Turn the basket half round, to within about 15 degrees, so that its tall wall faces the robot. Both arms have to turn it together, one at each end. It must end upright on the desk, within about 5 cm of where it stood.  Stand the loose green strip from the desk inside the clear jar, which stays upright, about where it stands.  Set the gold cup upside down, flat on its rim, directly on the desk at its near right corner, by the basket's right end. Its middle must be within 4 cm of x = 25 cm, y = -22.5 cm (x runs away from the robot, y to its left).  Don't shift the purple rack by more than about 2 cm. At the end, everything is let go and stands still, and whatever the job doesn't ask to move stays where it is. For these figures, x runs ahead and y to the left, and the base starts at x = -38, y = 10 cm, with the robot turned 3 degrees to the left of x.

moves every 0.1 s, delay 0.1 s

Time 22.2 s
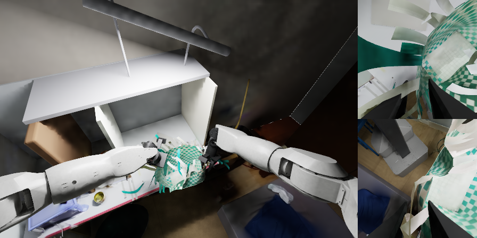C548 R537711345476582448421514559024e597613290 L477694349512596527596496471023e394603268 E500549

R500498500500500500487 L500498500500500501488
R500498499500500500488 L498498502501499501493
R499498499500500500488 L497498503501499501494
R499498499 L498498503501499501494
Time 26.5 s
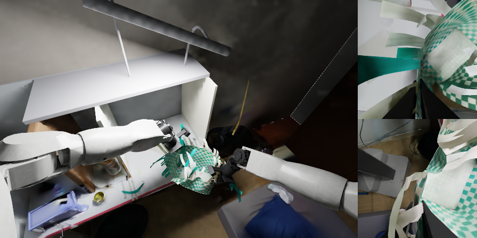C548 R543705324447582479481513597013e637613263 L500689365527596513550498414006e411589293 E500549

R482500483499519500490 L517498509498518500494
R476498487500519500490e498516474 L515495510499519500494e522496512
R473497492500519500490e492519476 L512493511499519500494e520502508
R469499491499518500490 L509496510498517500494
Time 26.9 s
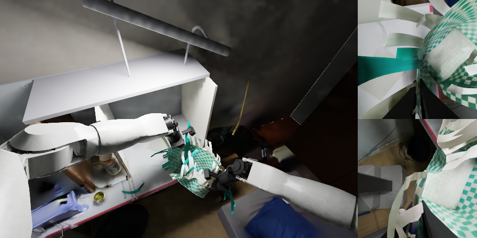C548 R537705320444582495508512599013e639617253 L505688370530595505524498403006e420588299 E500549

R462501489499518501490 L505501505497517501495
R458500492499518501490 L504499505498518501495e519503505
R458498498500517500490 L503495505498517501495e515508501
R459498499499515499490 L500497505498514500495
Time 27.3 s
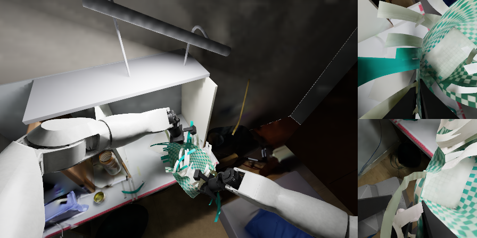C548 R522706319445582513538511592013e631628245 L506688376530595497494499400006e427588302 E500549

R466499496499510501490 L500501499497510501495
R465498498500510501490 L499500498497511501495
R464497503500513500490 L499498501498512501495e510512497
R464495503500512501490 L499495501498511501495e509515495
